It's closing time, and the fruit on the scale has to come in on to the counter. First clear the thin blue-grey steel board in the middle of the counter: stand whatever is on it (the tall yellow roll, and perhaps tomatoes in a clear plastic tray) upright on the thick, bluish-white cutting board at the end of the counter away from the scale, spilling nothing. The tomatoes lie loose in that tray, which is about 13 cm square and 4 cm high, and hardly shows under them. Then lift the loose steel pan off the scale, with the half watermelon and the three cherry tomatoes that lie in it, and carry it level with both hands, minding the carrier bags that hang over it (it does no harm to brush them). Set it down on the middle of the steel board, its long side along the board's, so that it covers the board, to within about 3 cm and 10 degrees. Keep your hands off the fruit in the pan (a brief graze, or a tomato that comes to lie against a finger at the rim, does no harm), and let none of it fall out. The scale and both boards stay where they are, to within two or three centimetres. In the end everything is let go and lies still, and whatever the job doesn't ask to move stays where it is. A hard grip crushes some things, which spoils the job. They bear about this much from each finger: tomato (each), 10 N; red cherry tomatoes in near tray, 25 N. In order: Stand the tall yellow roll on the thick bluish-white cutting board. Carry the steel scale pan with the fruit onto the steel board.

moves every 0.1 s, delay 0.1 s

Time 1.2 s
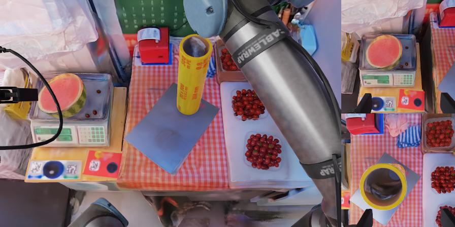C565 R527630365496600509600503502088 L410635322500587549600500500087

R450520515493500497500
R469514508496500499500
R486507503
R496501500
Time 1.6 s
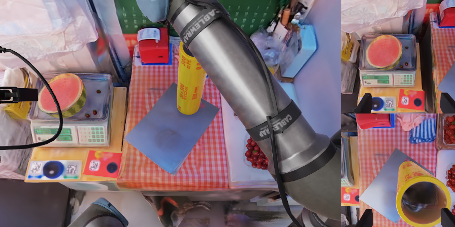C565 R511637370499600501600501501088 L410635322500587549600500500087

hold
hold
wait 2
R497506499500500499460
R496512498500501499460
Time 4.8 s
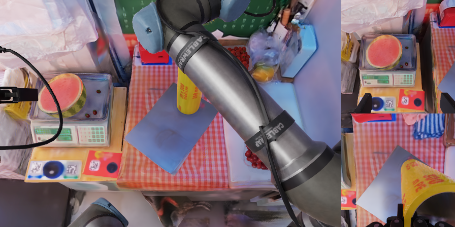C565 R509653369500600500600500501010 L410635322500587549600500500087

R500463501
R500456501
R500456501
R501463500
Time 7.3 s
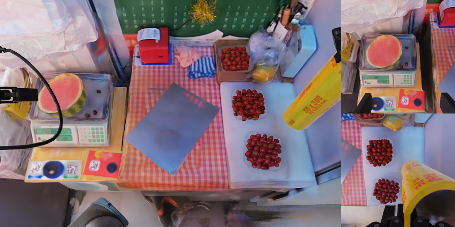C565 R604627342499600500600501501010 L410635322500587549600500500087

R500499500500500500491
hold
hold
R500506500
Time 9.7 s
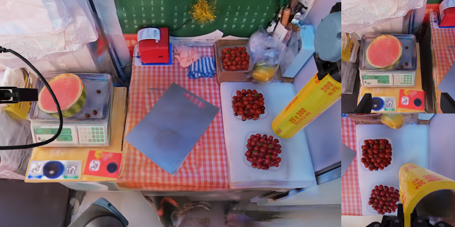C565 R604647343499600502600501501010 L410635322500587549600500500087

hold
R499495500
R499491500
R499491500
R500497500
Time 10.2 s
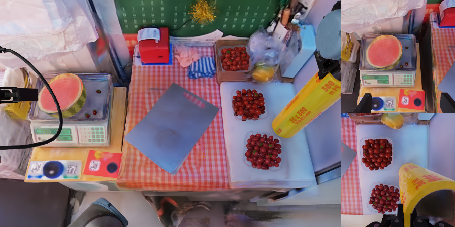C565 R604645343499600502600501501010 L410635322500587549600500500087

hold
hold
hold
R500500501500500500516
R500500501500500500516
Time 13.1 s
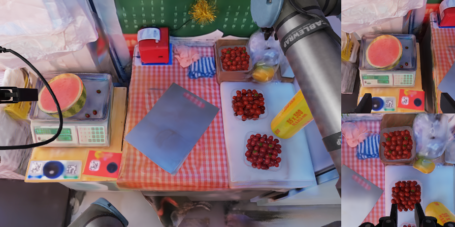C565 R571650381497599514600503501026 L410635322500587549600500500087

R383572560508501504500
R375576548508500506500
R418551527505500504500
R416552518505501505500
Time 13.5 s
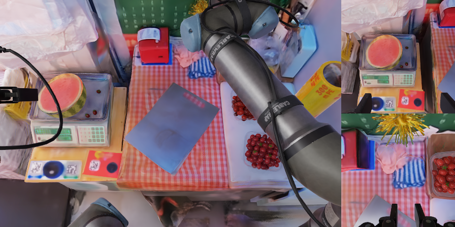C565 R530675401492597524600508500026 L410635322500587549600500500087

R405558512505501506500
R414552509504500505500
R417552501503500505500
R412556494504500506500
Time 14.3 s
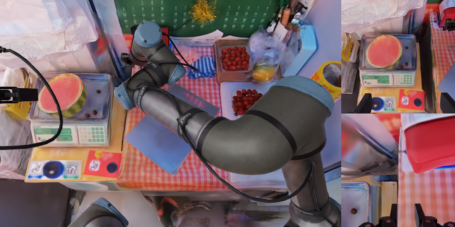C565 R463717400476591534597525501026 L410635322500587549600500500087

R432551467501500507500
R446541469501500506500
R462531476500500504500
R477518484
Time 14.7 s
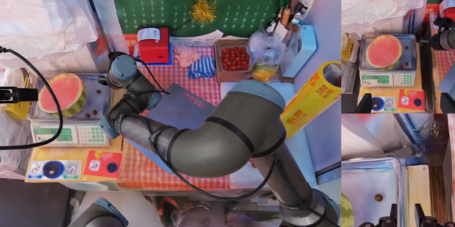C565 R439734388469588535594533502026 L410635322500587549600500500087

R490509493
R497502499
hold
hold
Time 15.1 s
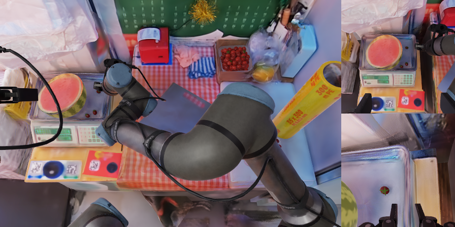C565 R435738385468588535594534502026 L410635322500587549600500500087

hold
L497502503
L489507511499500498500
L476516523499500497500
L463526535498501495500
L453537543498501493500
L444550549497501491500
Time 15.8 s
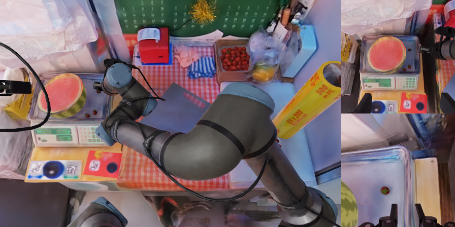C565 R435738385468588535594534502026 L401641330504588548600496500087

L438562551497501490500
L435574550497501490500
L435585546497501489500
L437594541498500489500
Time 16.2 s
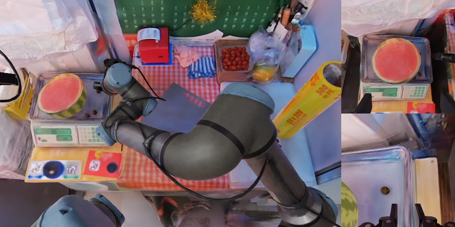C565 R435738385468588535594534502026 L379664348516588544599483499087

L442601535498500489500
L449604527499500489500
L458603519499500489500
L466598512500499490500
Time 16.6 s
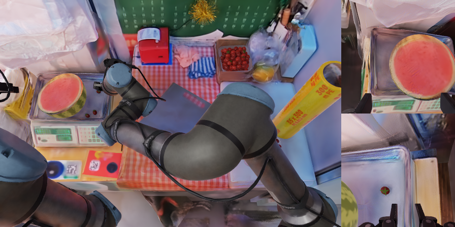C565 R435738385468588535594534502026 L359700360528586542595470499087

L475589507500499492500
L482574503500499493500
L489557500500500494500
L494535499500500496500
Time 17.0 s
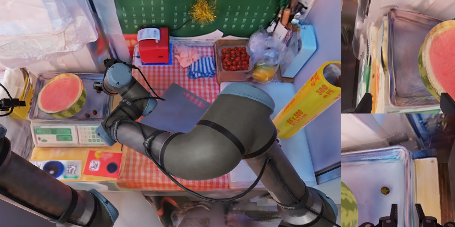C565 R435738385468588535594534502026 L350730362536583542592460500087

L497515500
L499504500
hold
hold
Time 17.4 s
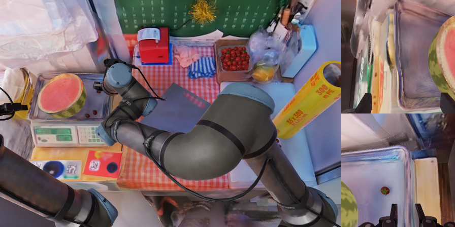C565 R435738385468588535594534502026 L349736362538582542591458500087

hold
R498504500 L503506502498501500460
R496508501501500501500 L505511504496501500460
R495512502 L507514506494502500460
R494512501 L507514506494502500460
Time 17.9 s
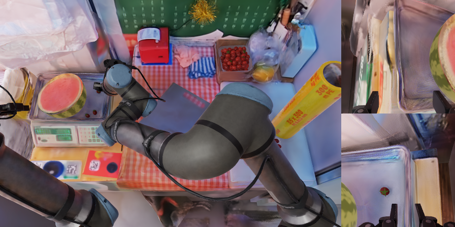C565 R434739386467587536594535502026 L350739363538583540591458501065

R494513500 L507514506493503500468
R493511500 L507515506494503500479
R494513503 L507515506496502500492
R494514504 L508515505
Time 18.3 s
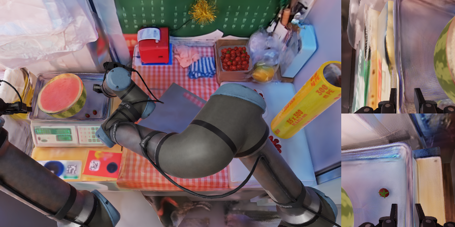C565 R433744386467587536594535502026 L352744365539586532591458501025

R494515505 L507514505
R495512504 L506512504
R496510504 L505510504
R497509504 L505509503
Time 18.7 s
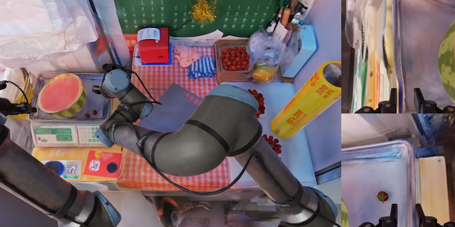C565 R431749388467587536594535502026 L354748367539586531591458501025

R498507503500500500492 L504507503500500500492
R499504502500500500492 L503505502500500500492
R499501500500500500488 L501502501500500500488
R500500500500500500495 L501500500500500500495
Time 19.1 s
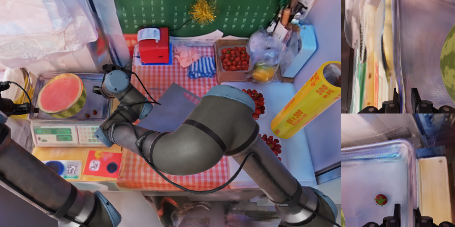C565 R430751389467587536594535502018 L355750368539586531591458501017

R500500500500500500493 L501500500500500500492
R500499500
R500499500500500500493 L500499500500500500493
R500498500 L500498500
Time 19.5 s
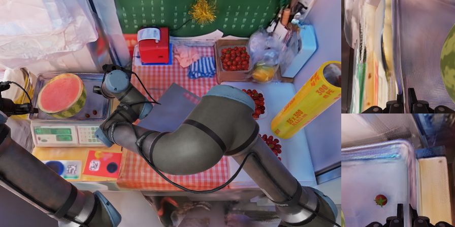C565 R430751389467587536594535502010 L355751368539586531591458501009

R499498500500500500493 L500498500500500500493
R498497499 L500497501
R498496499500500501494 L500497501500500500493
R500500500500500500494 L500500500500500500495
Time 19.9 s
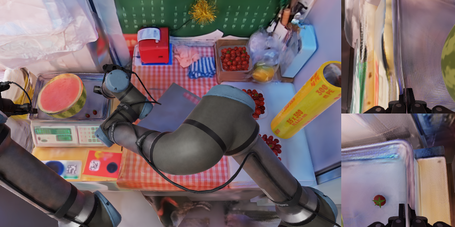C565 R430751389467587536594535502007 L355751367539587531591458501005

L500500500500500500495
L500500500500500500495
R501499499 L500499499
R501499499
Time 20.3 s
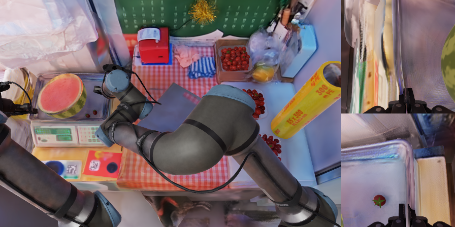C565 R431751389467587536594535501007 L355751367540587531591458501005

R502499498
R501499499
R500499500
R499499501
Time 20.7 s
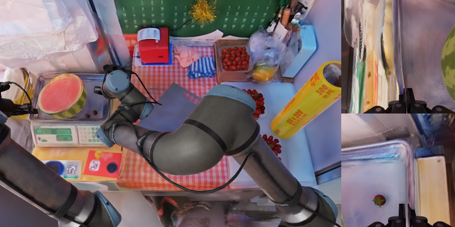C565 R431751389467587536594535502007 L355751367540586531591458501005

R499499501 L499499501
R500499500
hold
hold
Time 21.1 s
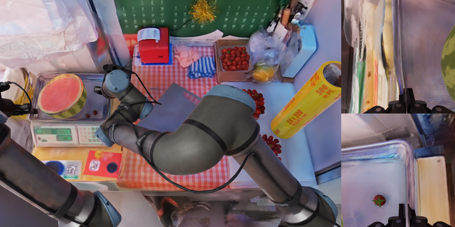C565 R431751389467587536594534501007 L355751367540586531591458501005

hold
R501499500
R501498500
R501495500 L500496501
R501492500 L500492500
R501484500 L501485500
R502478500 L501479500
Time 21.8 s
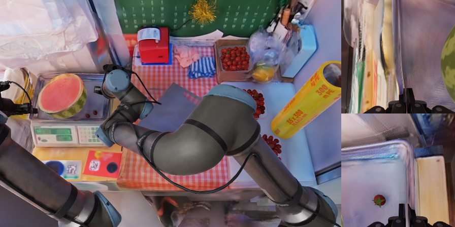C565 R431750389468588536594534501007 L356750367540586531591458501005

R507469497 L507471497
R513463495 L512466495
R519459493 L518462492
R521459492 L521462491
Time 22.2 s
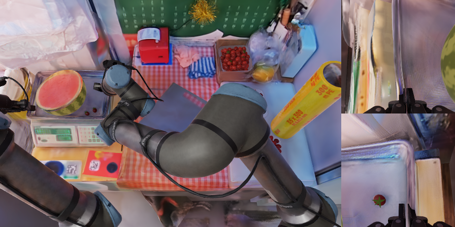C565 R434741387468588535594534501007 L358740366540586531591458501005

R522463492 L521465490
R521466492 L521469491
R517474494 L517477493
R514479496 L513482494
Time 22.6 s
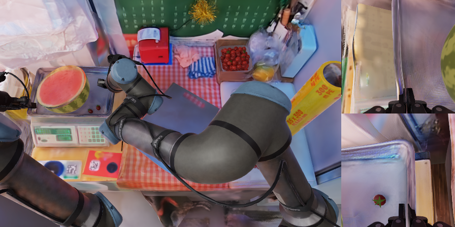C565 R441729384468588536594534502007 L366728363540587531591458501005

R507488499 L507490497
R503493500 L503495499
R501496501
R500496501
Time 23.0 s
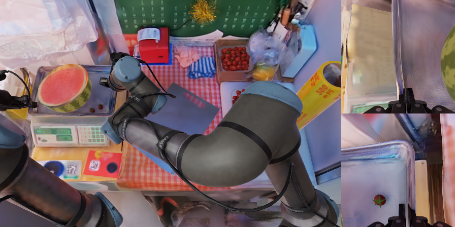C565 R444726383468588536594534502007 L368725362540587531591458501005

R500497501
R500498501
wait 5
R505499501500499500494 L506500498
R510499501500498500494 L511500495500498500495
R514500501500497500494 L516500493500497500495
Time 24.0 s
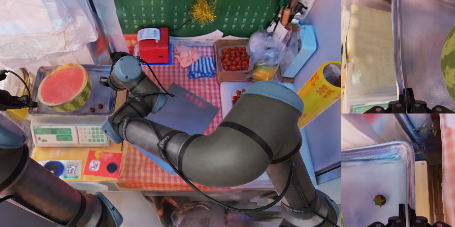C565 R445725383467587536594534502006 L369725361540586531591458501005

R513501501500497500494 L515500493500496500495
R513501501500497500494 L515499494
R513501501500497500494 L515500494500497500495
R514501500500497500494 L515500494
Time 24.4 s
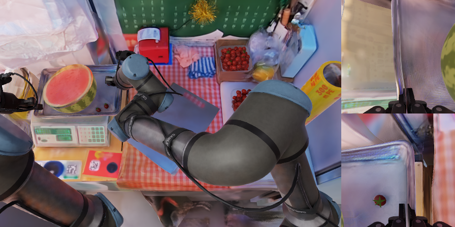C565 R449724384466587535594534505006 L375725359539586532591458505005

R513501500 L514500494500497500495
R512501501500497500494 L515500495501497501495
R512501502500497500494 L515500495500496501495
R513501502500496500494 L516500495500497500495
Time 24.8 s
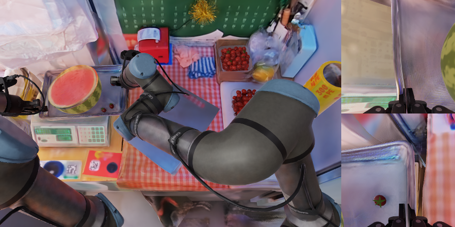C565 R454725384465587534593534508006 L380725357537586534590458508005

R513500501500497500494 L515500494500497500495
R513500502500497500494 L516500494
R513501502500497500494 L516500495500497500495
R512501502500496500494 L515500495500497500495
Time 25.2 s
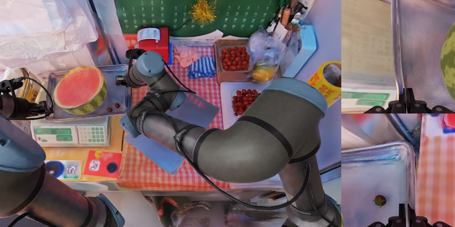C565 R458725385464587532593534512006 L386724355536586535590458511005

R512501502499497500494 L514501495500497500495
R511500502499497500494 L514500495500497501495
R512500502499497500494 L515500495500497500495
R512500502500496500494 L516500494500496500495
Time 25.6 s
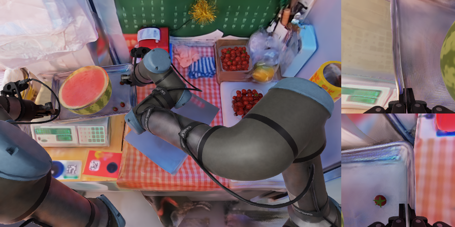C565 R463725386462587531593535515006 L391724353534587536590458515005

R512501502500496500494 L516501495500497500495
R512501502500497500494 L516500495500497501495
R512501502500497500494 L515500495500497501495
R512500502500497500494 L516500494500497500495
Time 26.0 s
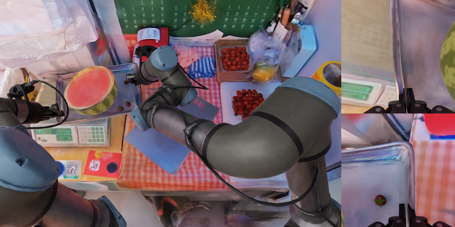C565 R467725387461587529592534519006 L397724352533587538589458518005

R511500503500496500494 L515501495500497500495
R511500503500496500494 L515501495500497500495
R511501503500496500494 L515501495500497500495
R511501502500497500494 L515500495500497500495
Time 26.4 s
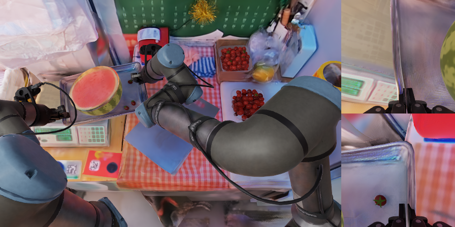C565 R471725388460587528591534523006 L402724350532587539588458522005

R511501502500497500494 L515500495500497500495
R511501502499497500494 L516501495500496500495
R511501503499496500494 L516501495500496500495
R511500502499496500494 L516501495500496501495
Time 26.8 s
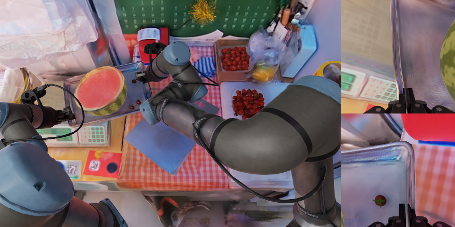C565 R475725389459587526590534527006 L408724348530586540587458526005

R510500503500496500494 L514500495500497501495
R510500502500497500494 L514501495500497501495
R510500502500497500494 L514501495500497500495
R510500502500497500494 L516501495500497500495
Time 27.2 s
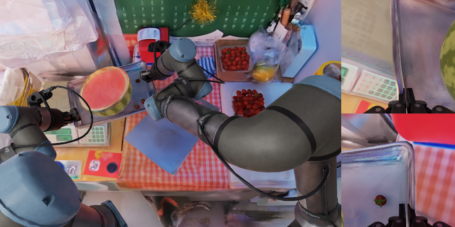C565 R479725390458587524589534531006 L413724347528587542586458529005

R510500502500496500494 L516500495500497500495
R510501502500496501494 L516500495500496500495
R510500502500496501494 L516501494500496500495
R510500502500496500494 L515501494500496500495
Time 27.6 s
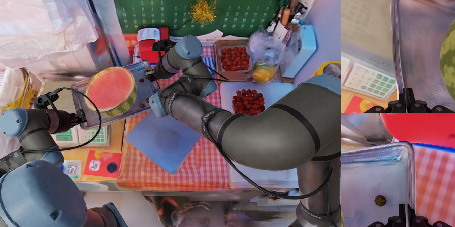C565 R483725391457587522587535534006 L419724345526586543585458533005

R509501502500497500494 L514501495
R509501502500497500494 L514500495500497501495
R509500502500497500494 L515500495500497501495
R510501501500496500494 L516501494500496500495
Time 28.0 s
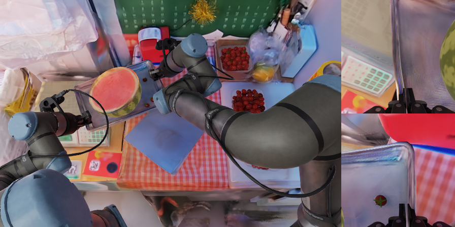C565 R486725392456587521586535538006 L424724343524587544583458536005

R510501502499496500494 L516501495500497500495
R509500502499496500494 L516500495500496500495
R509500502499496500494 L516500494500497501495
R509502501500496500494 L515501494500496500495
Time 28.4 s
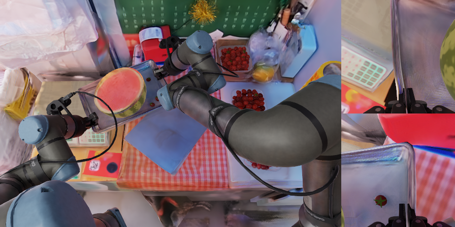C565 R490724393455587518584535542006 L430724341522587545582458540005

R508502501500497500495 L514501495
R508502501500497500495 L514501494500497500495
R508502500500497500495 L515500494500497500495
R509501500500496500495 L516500493500496500495
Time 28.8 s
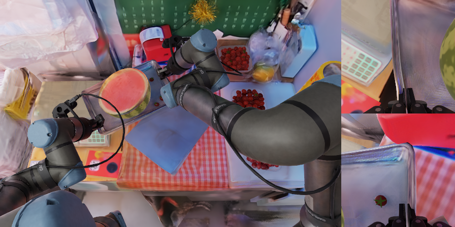C565 R493724394454587517582535545006 L435724340521587545580458543005

R509501500500496500495 L515500494500496500495
R509501500499496500494 L515500494500497501495
R508500500500496500494 L515500494500497501495
R508500500500496500494 L515501494500497500495
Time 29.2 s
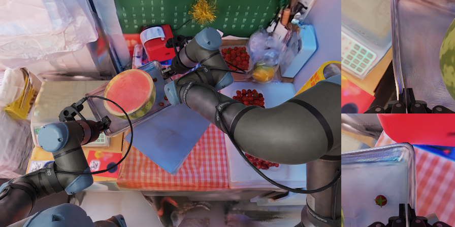C565 R496725394454587515580535549006 L441724337519587546578458547005

R507500500500497500494 L514501494500496500495
R507500500499497500494 L514501494500496500495
R507500500499497501494 L515500493500497501495
R507500499500496501494 L515501493500497500495
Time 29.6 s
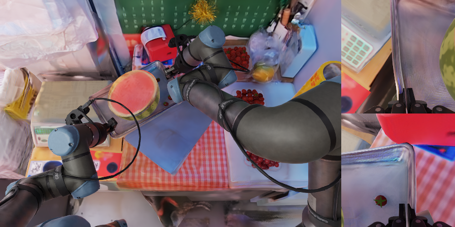C565 R499725394453588513578534552006 L446724335516587547576458550005

R507500499500496501495 L515500493500497500495
R508501498500496500495 L515501493500496500494
R508501498499496500495 L515501493500497500494
R507500498500496500495 L515501493501497500494
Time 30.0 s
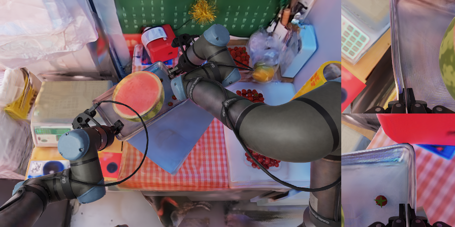C565 R502725394452587511576535555006 L452724333515587547574458553005

R506500498500497500495 L514501493500497500494
R506500498500497500495 L514501493500496501495
R507500498499497500495 L514501493500496501495
R507500497499496500495 L514500493500497500494
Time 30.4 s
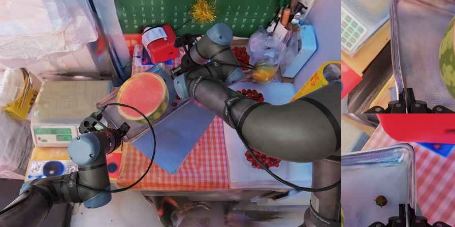C565 R504725394452587509574534558006 L457724331512587548571458556005

R506499497500496501495 L514501492500497500494
R505499497500496501495 L514501491500497500494
R506500497500496501495 L515501491500497501494
R506500497500496500495 L514501492500497500494
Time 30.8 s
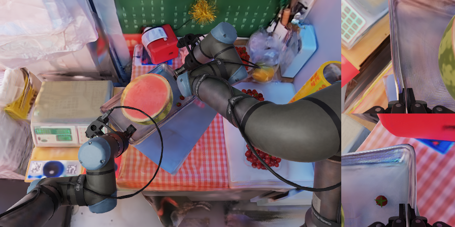C565 R507725393452587506571535561006 L462724328510586549569458559005

R506499498500497500495 L513501493500497500494
R505499497500497500495 L513502493500496500494
R505500496500497500495 L514502491500496500494
R505499495500496501495 L514502491499497500494
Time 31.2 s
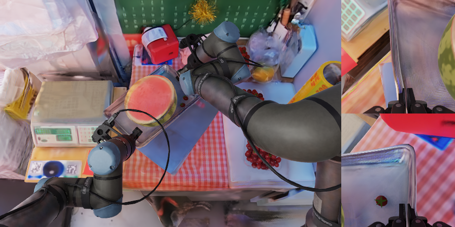C565 R510725392452587505569535564006 L468724326509586550567458562005

R506500495500497501495 L513501491500497500494
R506500495499496501495 L514501491500497501494
R506500495500497500495 L514501491500496501494
R506499495500496500495 L514501492500497501494
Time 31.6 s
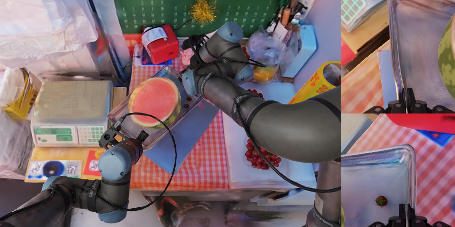C565 R512725391451587503566535567006 L473724323507586550564458564006

R505499496500497500495 L512501492499497500494
R504501495500496500495 L512502492500497500494
R504501494499497500495 L512502491500497500494
R505502494500497501495 L513503490500497500494
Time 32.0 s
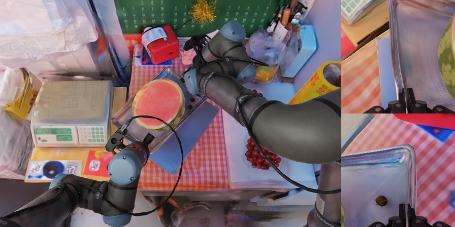C565 R514725390452587501563534569006 L478724320505587550561458567006

R505502493499497501495 L513503491500497500494
R505502494500496501495 L514504491499497500494
R505501494500496500495 L513504490500497501494
R505502493500496500495 L514503490500497501494
